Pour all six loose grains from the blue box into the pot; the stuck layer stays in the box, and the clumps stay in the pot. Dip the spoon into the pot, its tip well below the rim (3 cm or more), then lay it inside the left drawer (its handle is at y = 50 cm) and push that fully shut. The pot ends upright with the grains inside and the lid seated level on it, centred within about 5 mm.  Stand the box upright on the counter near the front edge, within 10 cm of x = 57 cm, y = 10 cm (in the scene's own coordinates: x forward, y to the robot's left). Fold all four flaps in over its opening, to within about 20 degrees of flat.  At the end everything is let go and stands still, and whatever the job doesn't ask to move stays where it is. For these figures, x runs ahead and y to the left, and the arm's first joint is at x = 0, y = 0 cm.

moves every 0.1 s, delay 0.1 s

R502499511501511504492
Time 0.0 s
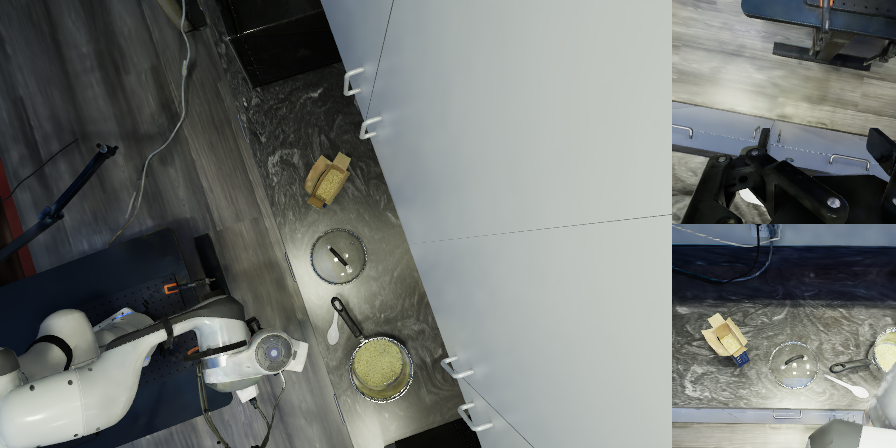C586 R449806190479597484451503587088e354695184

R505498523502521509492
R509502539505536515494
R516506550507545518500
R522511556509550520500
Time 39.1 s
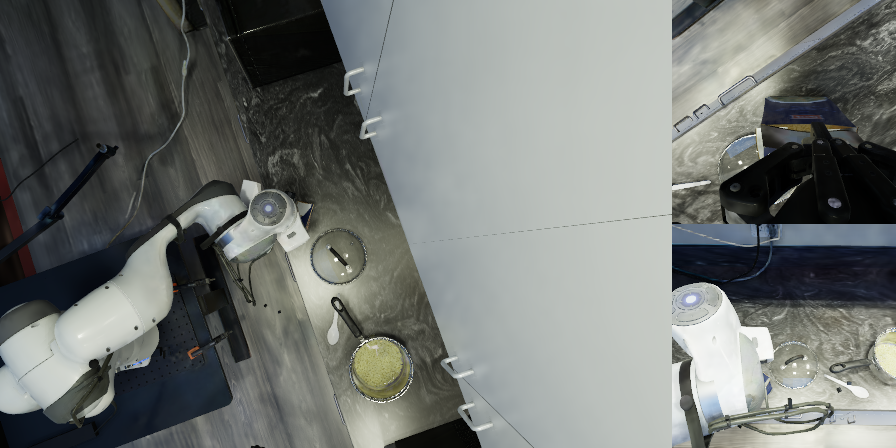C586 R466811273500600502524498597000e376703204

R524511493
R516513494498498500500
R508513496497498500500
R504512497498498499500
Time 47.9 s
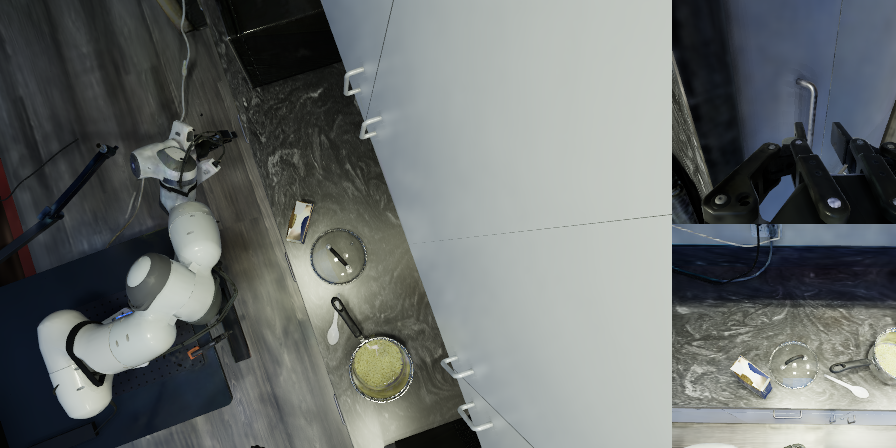C586 R414872344560570540433570477031e410756230

R495505498
R496502498
R498500499
hold
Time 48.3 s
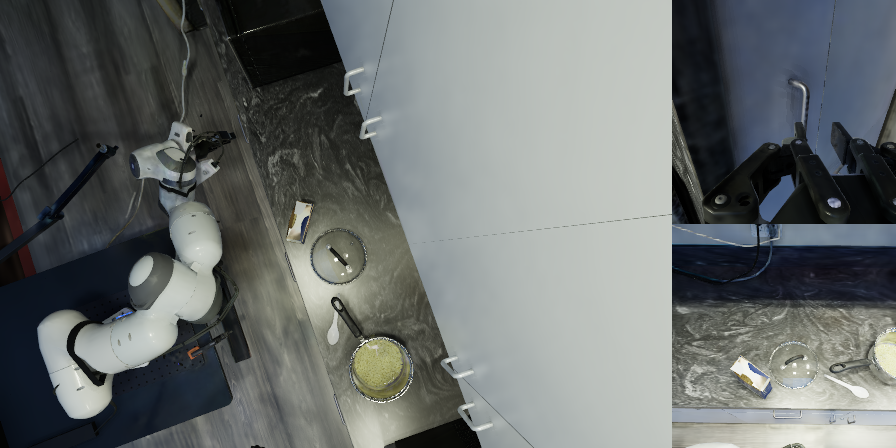C586 R413874344559570539433570476031e410757230

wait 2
R500498499
R501498499
R501498499
R501498499
R501498499
R501498499
R507505503
R514511507
R520517511
R523523515
R519526517
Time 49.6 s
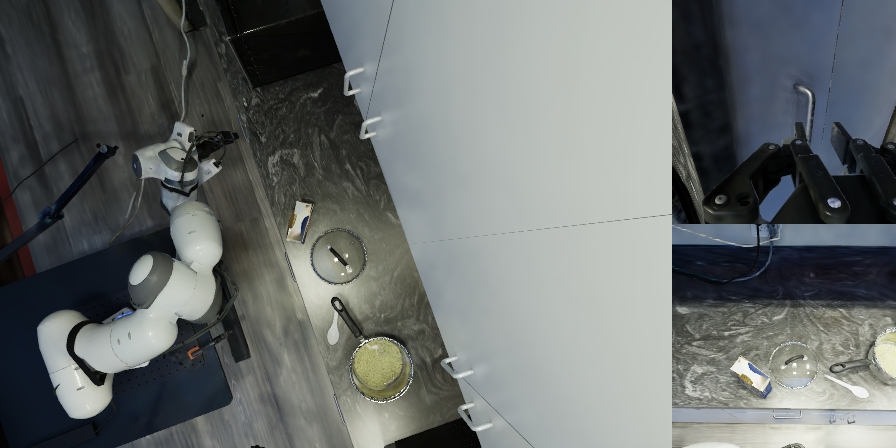C586 R416875344561569539434572476031e410758231

R514528518
R511528517
R510528517500499503500
R507523514
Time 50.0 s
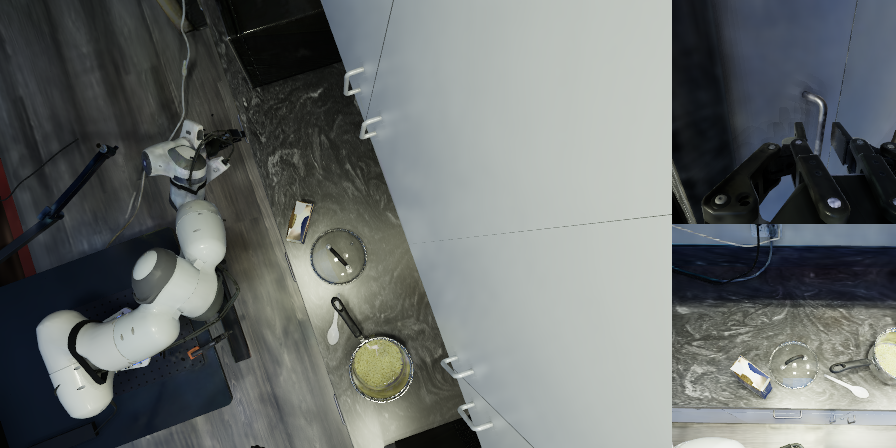C586 R421879347562569539435572477031e410761232

R504519512
R501515509
R499513508
R499512507
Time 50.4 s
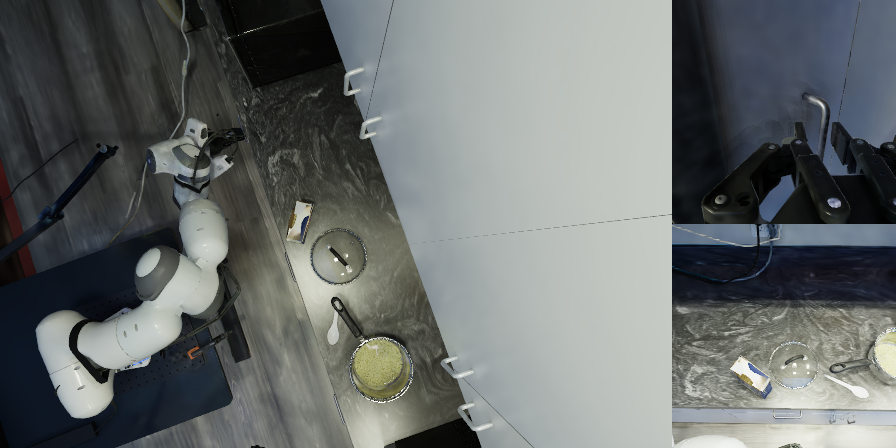C586 R423881348562569538434572477031e410764233

R499512506
R500511505
R500508503
R500504502
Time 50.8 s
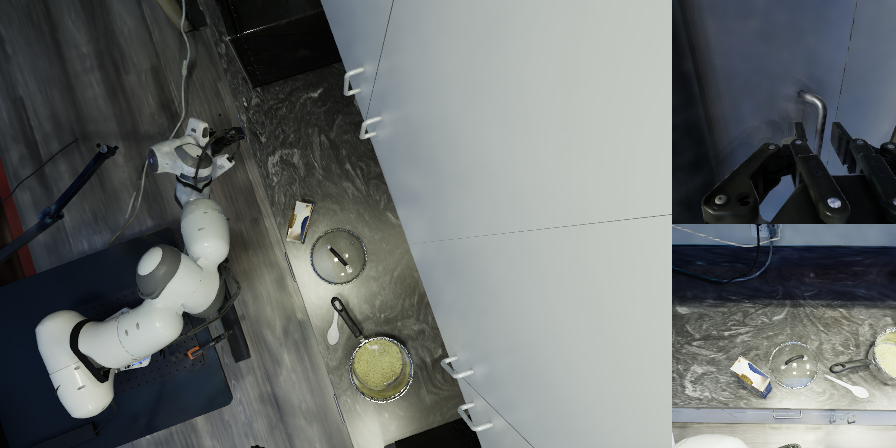C586 R423883350560570539433571476031e410766233

hold
hold
R500497500
R500498500
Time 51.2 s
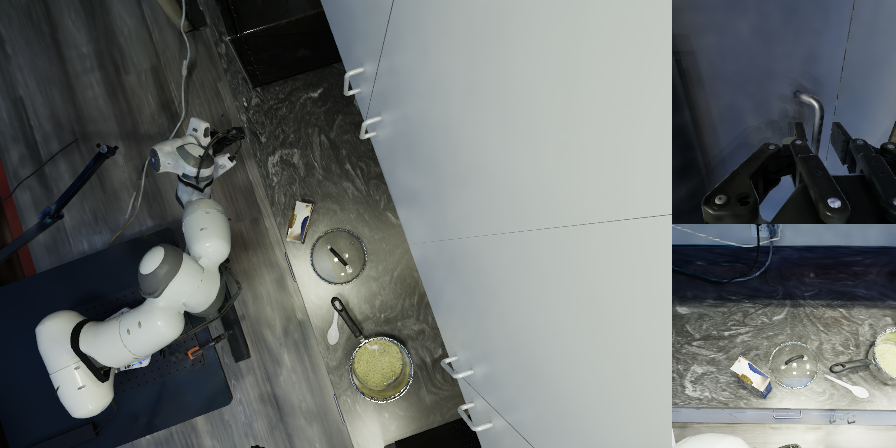C586 R423885350560570539433570476031e410768234

R500498499
R500498499
R500498499
R500498499
R500498499
R500498499
R500498499500500500470
R500498499500500500470
R500498499500500500473
R500498499500500500483
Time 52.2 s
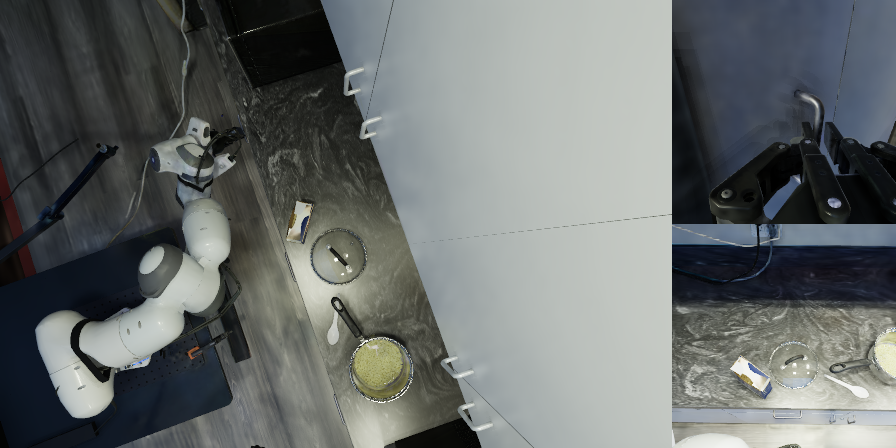C586 R423884350560570539433570476013e410768234

R499499499500500500491
R499499499500500500491
R499499499500500500491
R499499499
R499499499
R499499499
R499499499
R494499497
R490499495
R476499490
R463499486
R449499480
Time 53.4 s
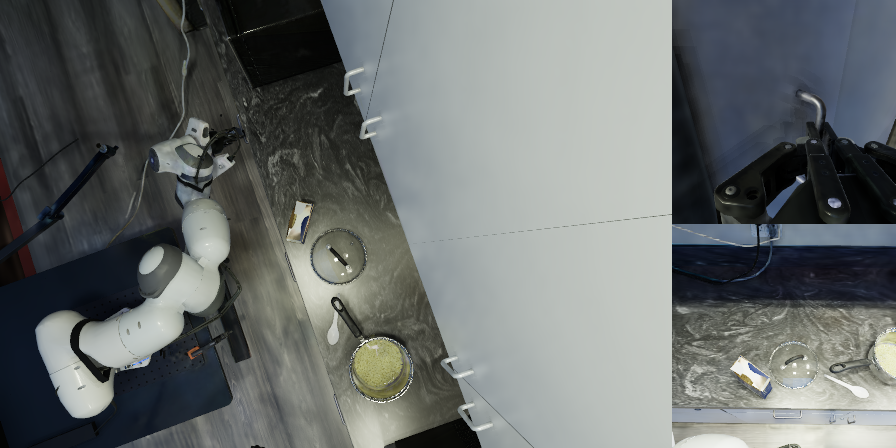C586 R421884350559570539433570476009e410767234

R439499477
R433499475
R431499474
R432499474
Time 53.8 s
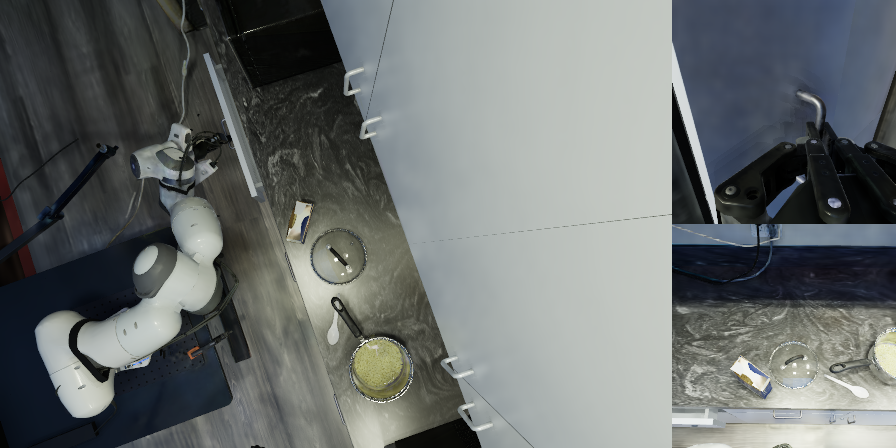C586 R407884345559570539433570476009e409764235

R434499474
R435499475
R436499475
R440499476
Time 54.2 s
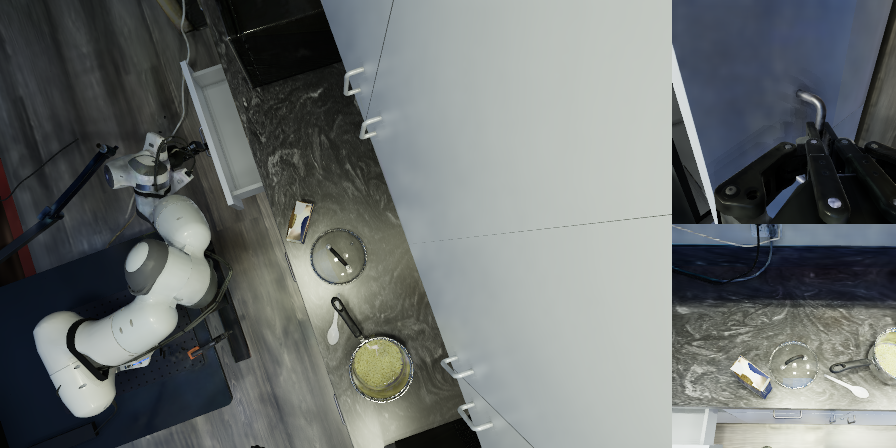C586 R389884338559570540433570476009e406762238

R444499477
R455498481
R466498485
R480498490
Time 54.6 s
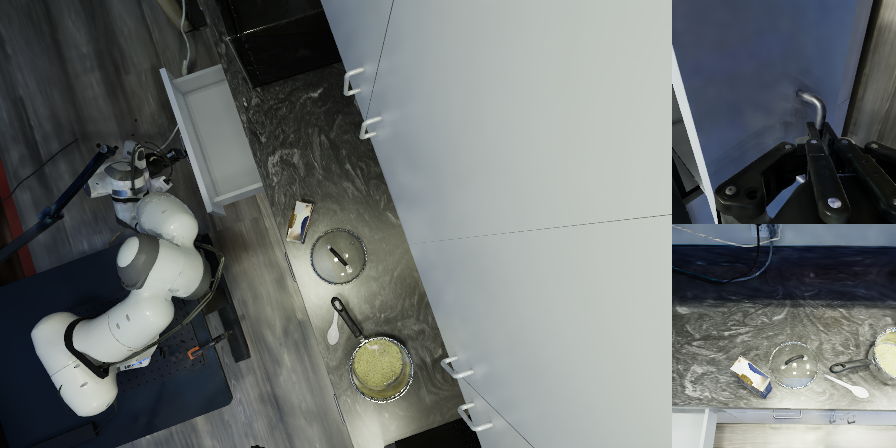C586 R373884333559570541434571475009e402762242

R491498494
R498498496
R500498497
R500498497
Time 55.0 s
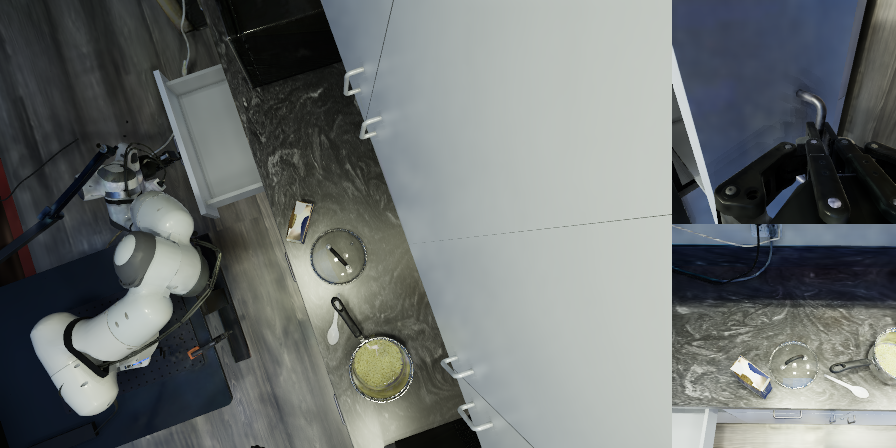C586 R370884332559570541434570475009e401762243

R500498497
R500498497
R500498497
R500498497
R500498497
R500498497
R500498497
R500498497
R500498497500502500525
R500498497500502500525
R500498497500502499524
R501498499500502499514
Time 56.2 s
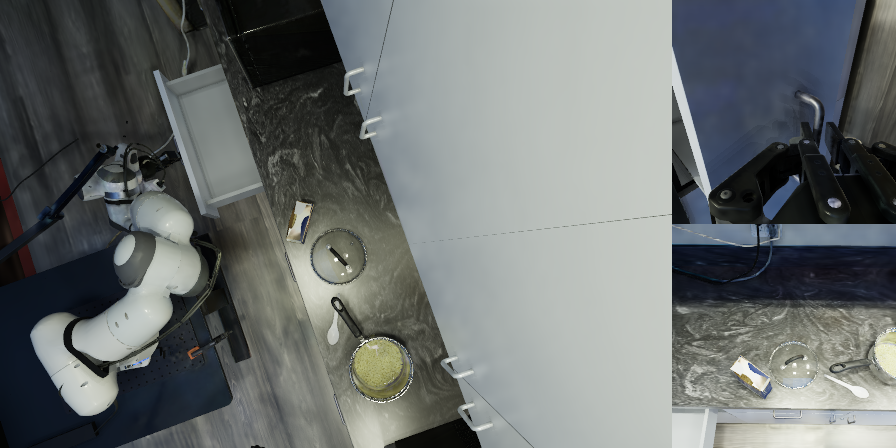C586 R369884331559570540434570475024e401761243

R501499501500502500505
R501500502
R501501502
R501501503
